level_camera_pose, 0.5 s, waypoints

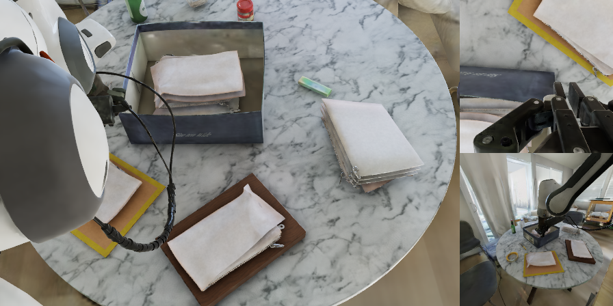R -303 704 559, 5 99 13, -100 5 2, 14. Camera 869, -7 83 55, 100 9 0
R424676390505599513400505502014

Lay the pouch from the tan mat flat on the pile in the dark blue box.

R408681401503599511404506472014
